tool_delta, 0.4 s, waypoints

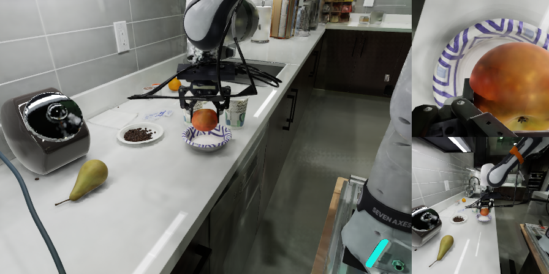R -5 332 709, 0 100 0, -100 0 4, 69. Camera 427, 0 48 88, 100 1 0

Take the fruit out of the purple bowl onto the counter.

R586559510500499502460
